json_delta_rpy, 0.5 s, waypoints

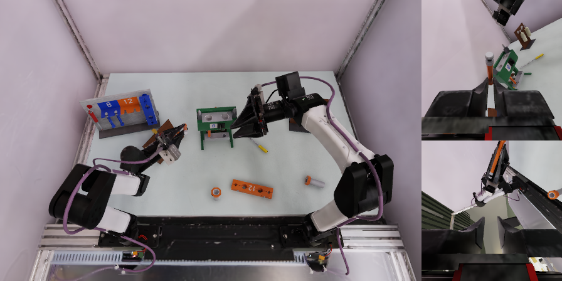R 242 -44 314, -12 96 -25, -24 -27 -93, 32. L 307 121 220, 55 -80 21, -51 -53 -68, 10. Camera -179 16 960, 51 2 -86, 1 -100 -1

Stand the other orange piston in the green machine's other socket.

{"right": {"position": {"x": 0.6, "y": -0.3, "z": 1.0}, "rotation": {"roll": 0.3, "pitch": 0.2, "yaw": 0.2}}, "left": {"position": {"x": -15.8, "y": -60.9, "z": 45.3}, "rotation": {"roll": 7.5, "pitch": -14.5, "yaw": -8.3}, "grip": 0.00}}
